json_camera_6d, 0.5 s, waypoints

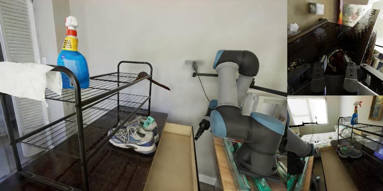R 395 304 1030, -66 56 -49, -10 -72 -69, 35. Camera 447, 5 -96 -26
{"arm": {"position": [0.395, 0.304, 1.030], "rotation": [0.743, 0.407, -0.531, -0.098, -0.719, -0.688], "gripper": 0.035}}

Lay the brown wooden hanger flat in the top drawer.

{"arm": {"position": [0.371, 0.190, 1.010], "rotation": [0.793, 0.443, -0.419, -0.158, -0.516, -0.842], "gripper": 0.044}}
